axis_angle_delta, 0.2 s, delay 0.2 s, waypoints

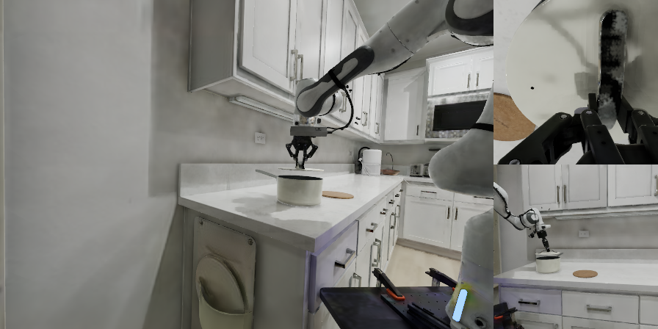R 511 246 173, 30 -8 -95, 25 97 0, 21. Camera -343 581 192, 99 -11 -4, -11 -99 4

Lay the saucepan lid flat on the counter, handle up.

position: -0.1 0.0 0.0; rotation: 0.30 0.38 0.88 0.4; gripper: 0.0
